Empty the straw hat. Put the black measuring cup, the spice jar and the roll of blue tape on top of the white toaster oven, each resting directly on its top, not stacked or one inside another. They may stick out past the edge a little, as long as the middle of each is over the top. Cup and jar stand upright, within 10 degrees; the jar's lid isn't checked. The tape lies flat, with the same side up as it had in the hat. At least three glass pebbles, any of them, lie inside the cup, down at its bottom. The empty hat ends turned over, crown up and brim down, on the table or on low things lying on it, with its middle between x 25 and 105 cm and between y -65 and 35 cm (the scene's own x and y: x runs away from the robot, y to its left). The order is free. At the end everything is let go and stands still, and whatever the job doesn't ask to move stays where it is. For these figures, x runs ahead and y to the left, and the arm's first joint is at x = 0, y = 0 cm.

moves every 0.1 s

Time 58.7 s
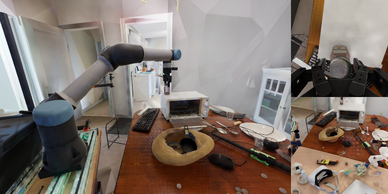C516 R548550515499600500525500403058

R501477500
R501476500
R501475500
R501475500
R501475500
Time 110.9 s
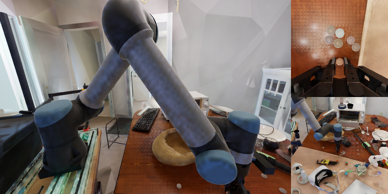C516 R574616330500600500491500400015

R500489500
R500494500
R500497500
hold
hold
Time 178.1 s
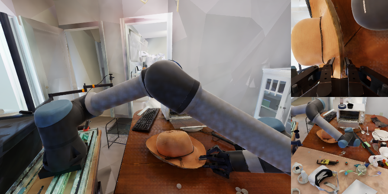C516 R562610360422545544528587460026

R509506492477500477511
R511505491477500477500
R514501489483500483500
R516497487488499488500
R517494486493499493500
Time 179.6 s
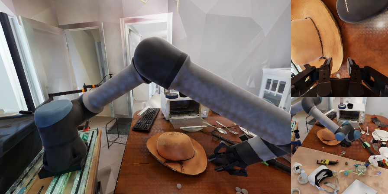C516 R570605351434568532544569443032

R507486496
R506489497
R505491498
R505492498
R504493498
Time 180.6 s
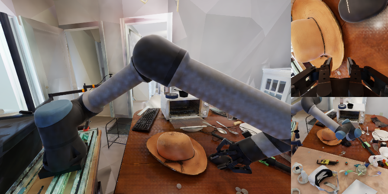C516 R572602350435570531545568442032

hold
hold
hold
hold
hold
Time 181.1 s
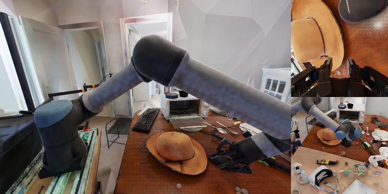C516 R572602350435570531545568442032

hold
hold
hold
hold
hold
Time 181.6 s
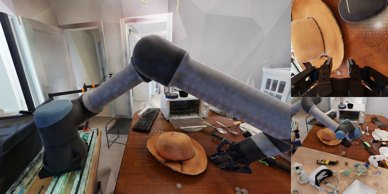C516 R572602350435570531545568442032

done
